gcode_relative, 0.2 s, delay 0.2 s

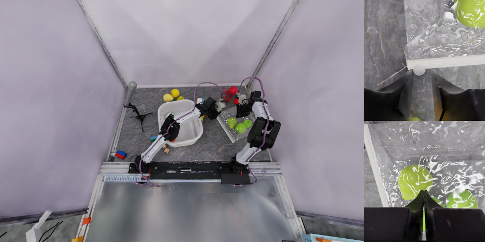R 359 -371 97, 40 26 -88, 33 -94 -13, 0. L 390 -220 47, 24 -70 -68, -94 -33 1, 26. Camera -165 11 957, 49 3 -87, 1 -100 -3

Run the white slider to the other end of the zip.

T1 G91 G1 X0.0 Y0.0 Z0.0 A-0.2 B0.0 C0.0 S0.0
T2 G91 G1 X0.1 Y0.4 Z0.3 A-0.2 B-0.1 C0.2 S8.3
